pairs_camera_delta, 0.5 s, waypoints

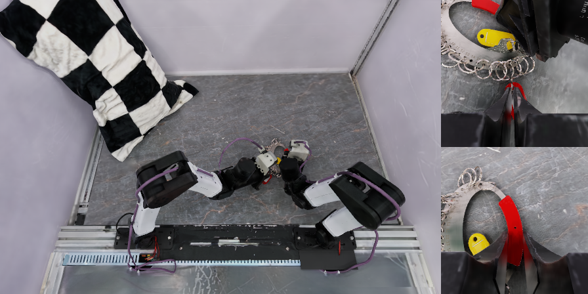R 266 49 1033, 17 -61 78, 98 14 -11, 18. L 176 102 1001, 80 -20 56, 52 71 -48, 1. Camera 956, -3 -48 -88

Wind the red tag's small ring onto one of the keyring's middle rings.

R: position x=-7 y=+5 z=+5 rotation rx=-2.0 ry=-1.1 rz=-2.1 grip=-18 | L: position x=-9 y=-31 z=+8 rotation rx=+3.8 ry=-1.5 rz=-7.1 grip=-1
